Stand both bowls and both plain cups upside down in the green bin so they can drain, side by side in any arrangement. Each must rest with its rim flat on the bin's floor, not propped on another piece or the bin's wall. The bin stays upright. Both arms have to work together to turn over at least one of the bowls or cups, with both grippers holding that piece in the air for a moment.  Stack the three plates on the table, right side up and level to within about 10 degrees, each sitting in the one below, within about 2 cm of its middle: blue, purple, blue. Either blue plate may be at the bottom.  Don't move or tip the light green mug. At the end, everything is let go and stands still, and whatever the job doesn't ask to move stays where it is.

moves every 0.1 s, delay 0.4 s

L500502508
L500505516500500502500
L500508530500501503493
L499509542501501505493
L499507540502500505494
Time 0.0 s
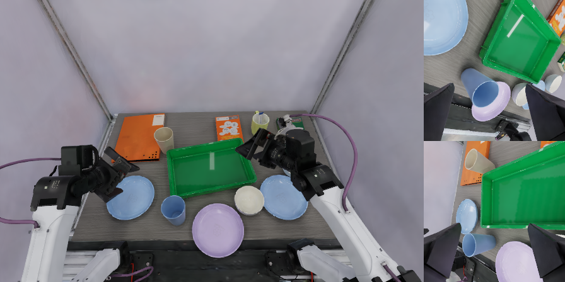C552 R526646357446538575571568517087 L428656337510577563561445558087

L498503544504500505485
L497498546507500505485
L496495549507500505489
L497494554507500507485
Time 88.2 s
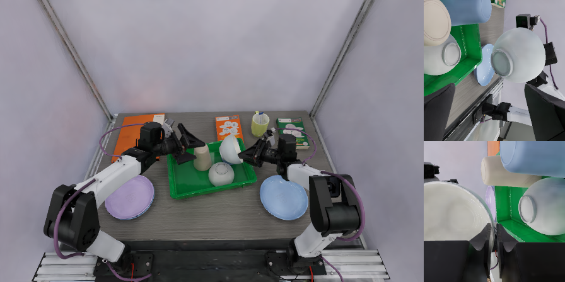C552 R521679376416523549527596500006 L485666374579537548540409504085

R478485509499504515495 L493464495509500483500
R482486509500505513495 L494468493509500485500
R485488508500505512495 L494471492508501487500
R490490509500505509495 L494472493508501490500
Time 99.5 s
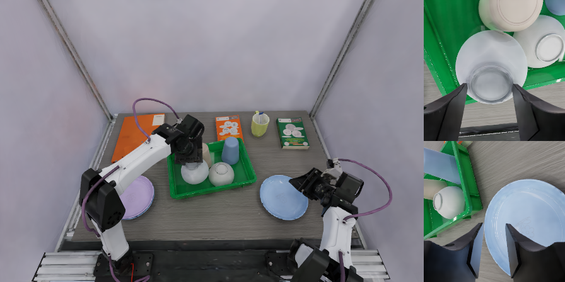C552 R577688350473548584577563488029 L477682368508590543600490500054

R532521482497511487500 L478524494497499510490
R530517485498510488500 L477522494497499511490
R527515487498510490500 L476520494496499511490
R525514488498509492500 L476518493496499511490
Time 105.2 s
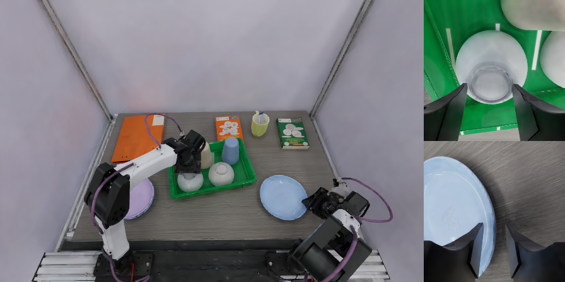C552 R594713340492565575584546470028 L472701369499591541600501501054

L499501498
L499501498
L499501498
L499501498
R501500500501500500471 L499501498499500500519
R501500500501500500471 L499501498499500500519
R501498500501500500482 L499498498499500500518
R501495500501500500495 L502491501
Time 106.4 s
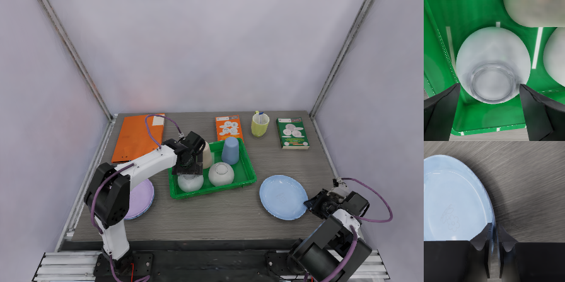C552 R594713339491566575584546469005 L471702367498592540600502501072

R502474494 L504478506503500498500
R498473494 L504475507504500498500
R492466494501498503496 L502472508505500498500
R487459494501498504495 L499471506505499498500
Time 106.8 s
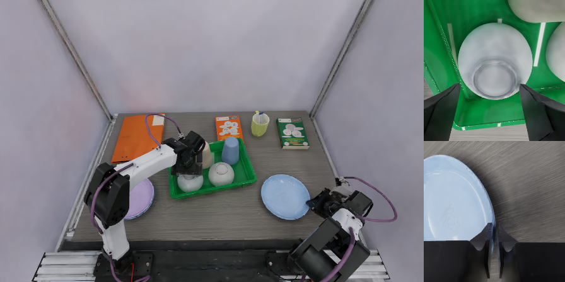C552 R596710339493566574584544469005 L470701366497593538600503501072

R486461495502498504495 L498472505505499498500
R477463498501498505496 L497468506506499498500
R469466500500498507495 L495465507507499498500
R463465503500498507495 L494462508508499498500
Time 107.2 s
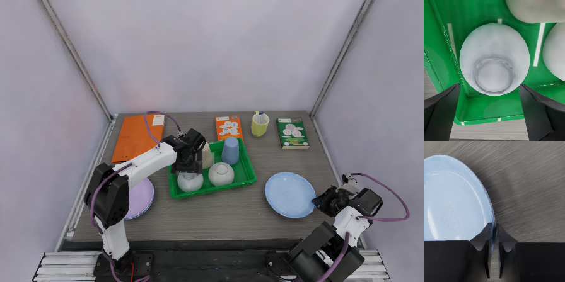C552 R598701338495567574585542468005 L471699367497593538600503501072

R470472503500500507496 L494466508508499498500
R470475503499502506496 L491466508508498498500
R468479504498503507496 L488467509507498499500
R462476507498502506496 L485465510507498499500
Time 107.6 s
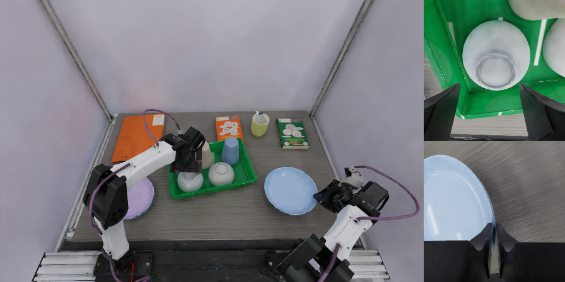C552 R594689338493566575587541472005 L470696366497593537600503501072

R473479506499504505496 L488468510508498499500
R474481507500506505496 L487467509508499500500
R472484508499506505495 L486467508508499500500
R466483510499505504496 L484466509508499500500
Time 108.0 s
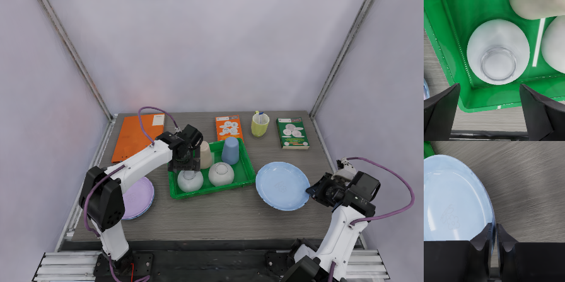C552 R584682340489566575587542476005 L469692366497592539600502502072

R462480512501505504495 L482465510508499500500
R465480513501507503496 L481463510509499500500
R468483513502508503496 L482464509509499500505
R468484515503509503495 L481465508509499501506
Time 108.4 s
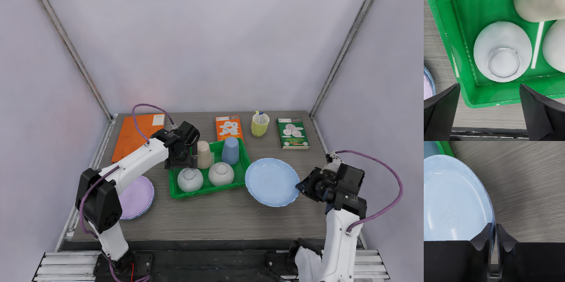C552 R573677341486566573587543478005 L466688366497592540600502504072

R468486517503510503496 L481466508509499501505
R467487519504510503496 L480467508509499501500
R466487521505510503496 L480467508509499501500
R465487522506510504496 L479467508509499500500
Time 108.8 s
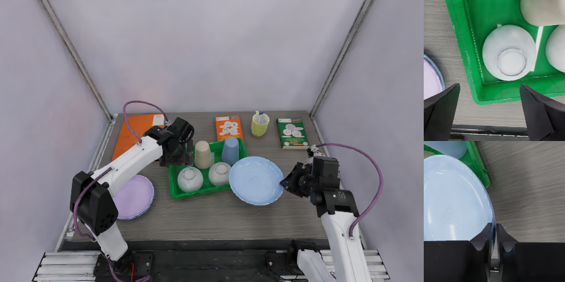C552 R559673342481568571588543482005 L462683367496591542600502506074

R462485522507510504496 L479467508509499500500
R474485520508510505496 L484471508508499500500
R473486519508510505496 L484472507508500501500
R470487518508510505495 L484473507508500501500
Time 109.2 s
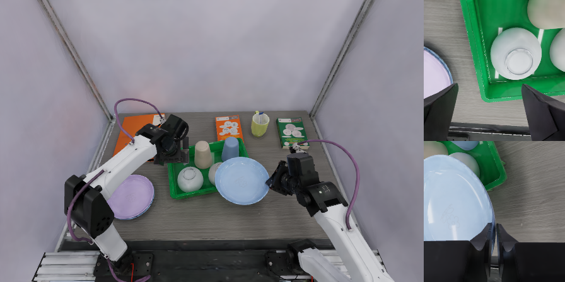C552 R546674343481571568589542482005 L458679367495590544600502508077

R460489518507508505496 L481472507509499501500
R465489517507507505496 L483472506509499501500
R468490517507508506496 L482472506509499501505
R467489516508509506496 L481474505508499501505
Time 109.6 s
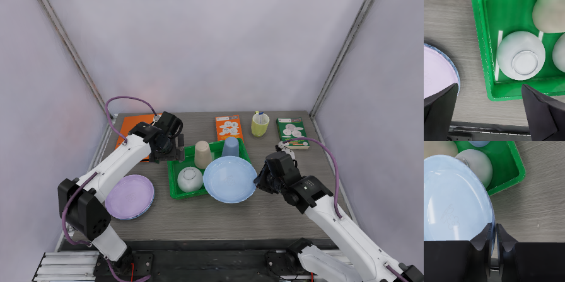C552 R536674345482571569589541481005 L454676368494589546600502509077

R458489516508508506496 L478474506508499501500
R464490514507507506496 L481476506508499501500
R465491515507508507496 L482476505508499501500
R465491514507508507496 L482477504508499501500
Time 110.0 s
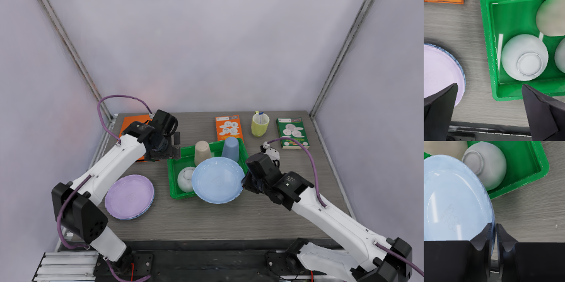C552 R525675345482571568590540482005 L451673368494587548599502510080

R456491514507507507496 L479478504508499501500
R462492512507506507496 L482480504508499501500
R463493512507507507496 L482481503507499502500
R464493512507508507496 L482483502507500502500
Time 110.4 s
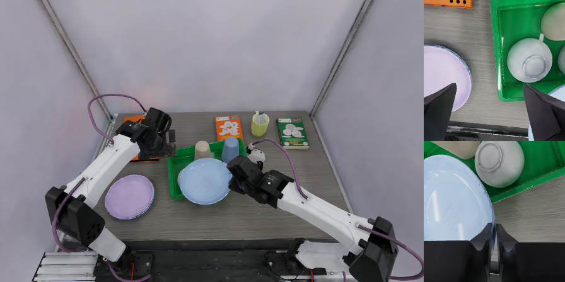C552 R514677346482571568590540483005 L447670369493586550599502512081

R455493511507507507496 L478484503507499502500
R463493511506506506496 L480486503507499502500
R464494510506507506496 L481484503507499501505
R464494510506507506496 L483484504508500501505
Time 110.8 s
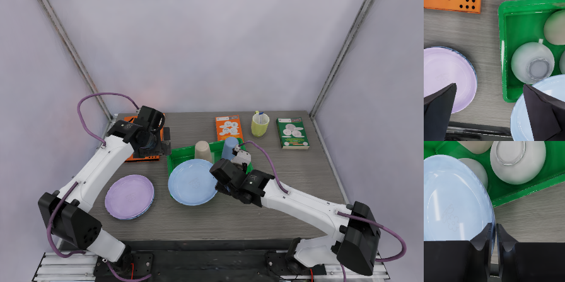C552 R502679346481570568590540483005 L443667369492584553599501514081

R456494510506507506496 L480484505508499501500
R464496508505506506496 L484486505508500501500
R465498508505506505496 L484485505508500501500
R465497508505507505495 L484485505508501501500
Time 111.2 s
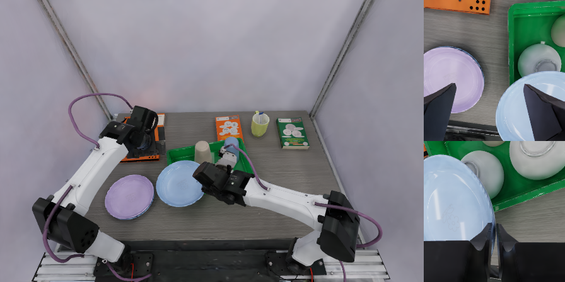C552 R490681345480570569590541484005 L438665369490584554599502516084

R457497508506506505496 L481485505508500501500
R466498506505506505496 L485485505508500500500
R469502505504506503496 L485485505509501500500
R469501506505506503496 L485485505509501500500
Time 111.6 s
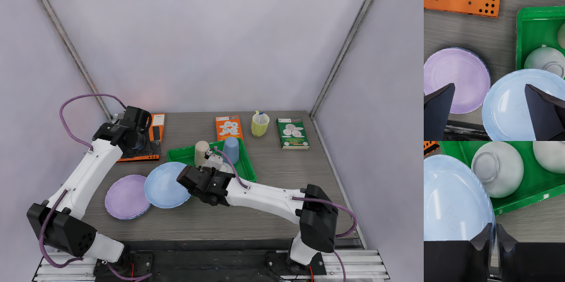C552 R479683345479570569590542485005 L433664368488582555598503517086

R462498508505506504496 L482485505509501500500
R459503505505506504496 L479484505509500500500
R460505503504506503496 L477484505509501500500
R471503505504506502496 L482485505508501500500
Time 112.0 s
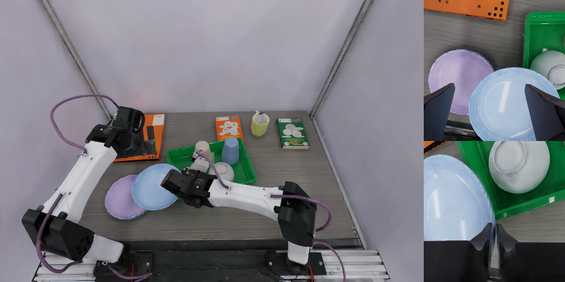C552 R467685344478569569589543485005 L428663368486581557598503519086

R473503505504506502496 L480485505509501501500
R474503505504506501496 L479484505509502501500
R471503506505506502496 L474484504509501501500
R470506505504505502496 L472482504510501501500
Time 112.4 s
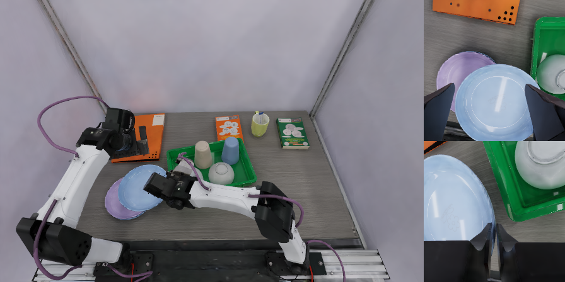C552 R452688344476568569588545486005 L422662367485580559598502522086

R477509503504505501496 L473482504510501501500
R480507505504505501496 L474483503510502502500
R486507506504506501496 L474483504509502502500
R490505507504505501496 L476484504509503502500
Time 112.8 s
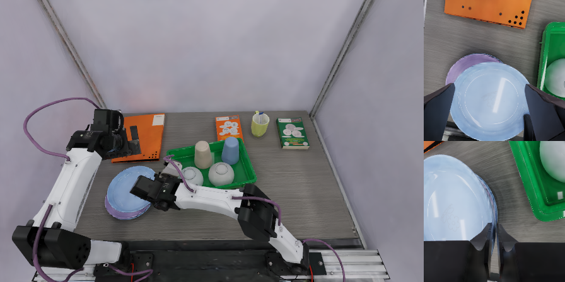C552 R442691343476568570588545486005 L414661367483578560597502524086

R495504507504505501496 L481485505508503502500
R498502507504505502496 L485485505508504502500
R499500507505505502496 L489485505508504502500
R499499507505505503496 L489485505508504502500
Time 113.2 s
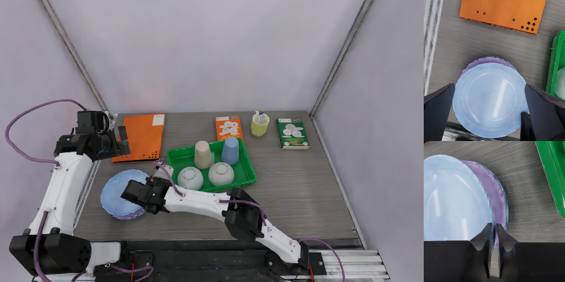C552 R435695343476568569588545487005 L406659365481576562596502527086

R499500507505505503496 L489485505508503502500
R499501507505505503496 L492486506507503502500
R500503507505505502496 L492486506507502502500
R501505507504505502496 L492486506507502502500
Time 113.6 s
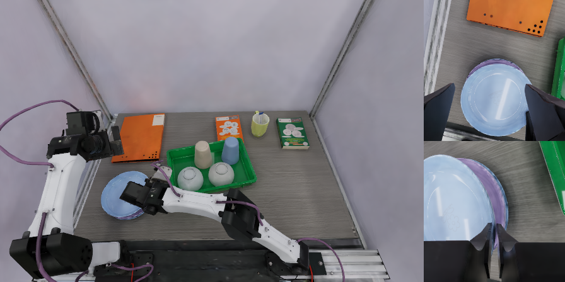C552 R434698343477569569589544487005 L401659365482576563596501527086

R502506506504505501496 L490485506508502502500
R502506506504505501496 L492485506508502502500
R502506506504505501496 L495485507507503502500
R502507506504505501496 L498486507507503502500
